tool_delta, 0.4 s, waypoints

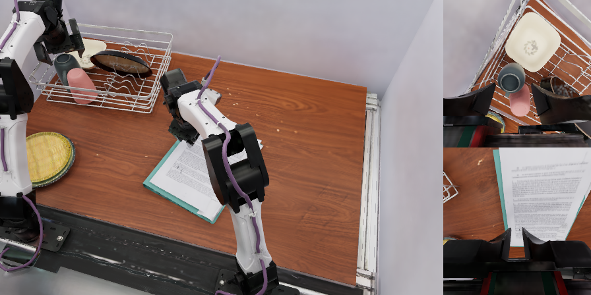R -99 845 624, 5 92 38, 85 16 -50, 26. L -505 804 925, -22 84 49, 92 2 38, 86. Camera 945, 0 82 58, 100 0 0

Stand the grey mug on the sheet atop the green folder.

R500500500500500500501 L478496551498493500501
